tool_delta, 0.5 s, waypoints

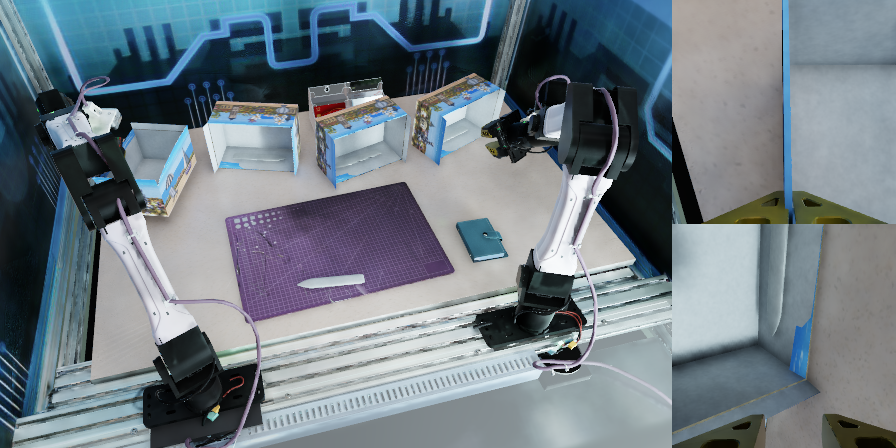R 348 755 975, -45 61 66, 43 79 -44, 22. L -500 757 912, 10 77 63, 99 -2 -12, 2. Camera 856, 0 73 68, 100 1 0

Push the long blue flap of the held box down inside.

R432473458499485464490 L479536416522505479498
